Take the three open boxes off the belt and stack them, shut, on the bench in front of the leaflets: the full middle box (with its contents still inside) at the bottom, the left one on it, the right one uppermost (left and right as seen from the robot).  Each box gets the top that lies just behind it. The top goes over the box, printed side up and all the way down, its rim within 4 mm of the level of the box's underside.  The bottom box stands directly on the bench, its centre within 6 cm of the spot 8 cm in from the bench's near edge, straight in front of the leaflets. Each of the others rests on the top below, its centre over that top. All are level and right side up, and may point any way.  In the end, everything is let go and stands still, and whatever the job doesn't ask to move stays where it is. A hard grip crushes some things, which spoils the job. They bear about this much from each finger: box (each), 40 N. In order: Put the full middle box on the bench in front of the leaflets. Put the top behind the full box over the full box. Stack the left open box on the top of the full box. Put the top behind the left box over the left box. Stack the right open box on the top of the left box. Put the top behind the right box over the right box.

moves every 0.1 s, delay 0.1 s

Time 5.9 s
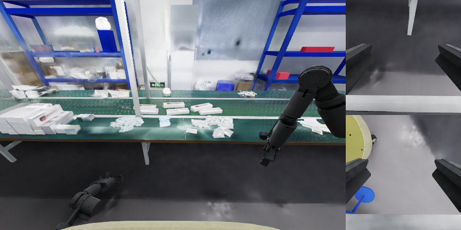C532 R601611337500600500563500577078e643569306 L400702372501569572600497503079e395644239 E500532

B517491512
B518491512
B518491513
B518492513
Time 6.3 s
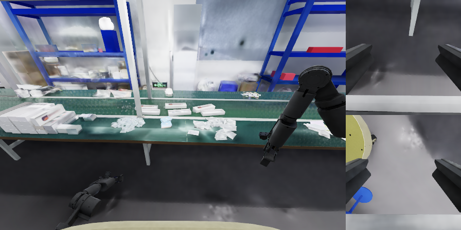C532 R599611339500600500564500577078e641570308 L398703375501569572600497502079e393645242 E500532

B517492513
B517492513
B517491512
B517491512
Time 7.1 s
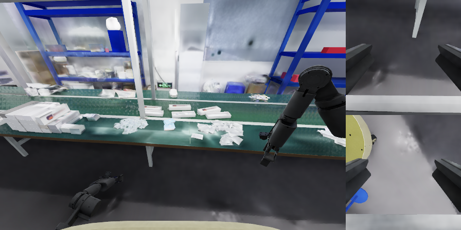C531 R602609336500600500564500577078e644568305 L401701372501569572600497502079e396643238 E500532

B517491513
B517491512
B517491512
B517491512
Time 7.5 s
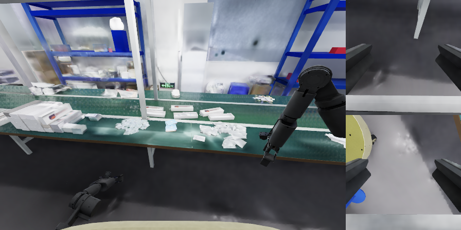C531 R601609340500600500563500578078e644567309 L400700374500569572600497503079e397642240 E500532

B517491513
B518491513
B518491513
B518491512
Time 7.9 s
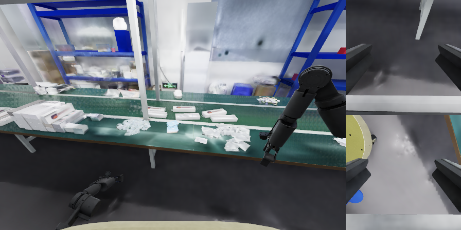C531 R602610335500600500563500578078e644569304 L401702369500569572600497503079e397644236 E500532

B517491512
B517491512
B517491513
B517491513
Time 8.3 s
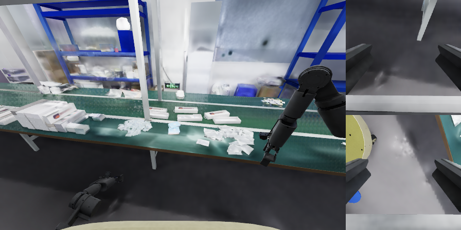C532 R597610335500600500563500577078e640568304 L397701370500569572600497503079e392643237 E500532

B517491513
B517491512
B517491512
B517491512
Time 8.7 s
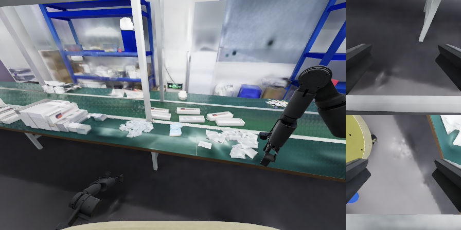C532 R596613337500600500564500577078e639571306 L396704373501569572600497502079e391646239 E500532

B517491513
B517491513
B517491513
B517491513
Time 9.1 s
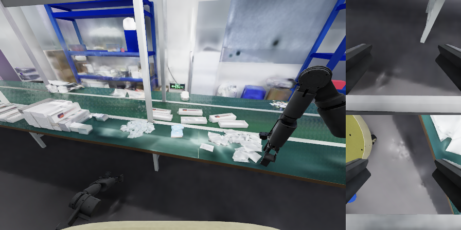C531 R602609337500600500563500578078e645568306 L401701370500569572600497504079e398643236 E500532

B517491512
B518491512
B518491512
B518491512
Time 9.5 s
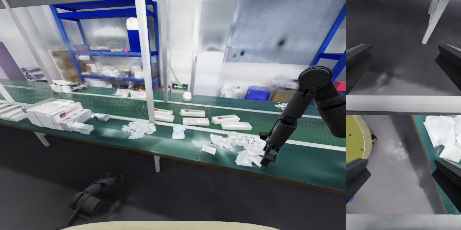C532 R601611338500600500563500578078e643570307 L400703372500569572600497503079e396645239 E500532

B517491513
B517491513
B517491513
B517491513
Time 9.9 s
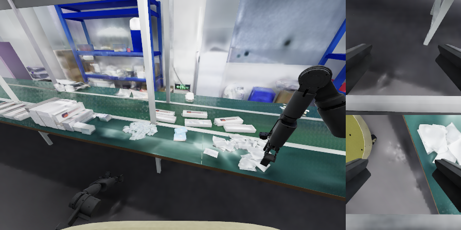C532 R599609337500600500564500577078e641568306 L398701374501569572600497502079e393642240 E500532

B517491512
B517491512
B517491512
B517491512
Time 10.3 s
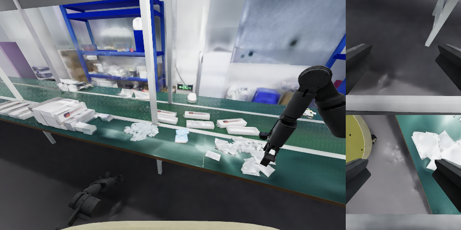C532 R601611334500600500564500577078e643570303 L401703371501569572600497502079e395644238 E500532

B517491513
B517491513
B517491513
B517491512
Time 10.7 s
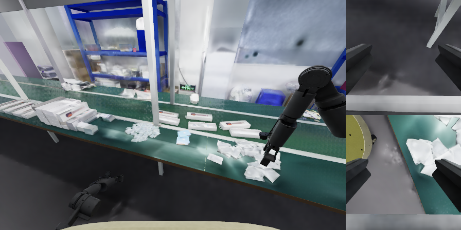C532 R600613337500600500563500577078e643571306 L400704373501569572600497502079e395646239 E500532

B517491512
B517491512
B517491513
B517491513
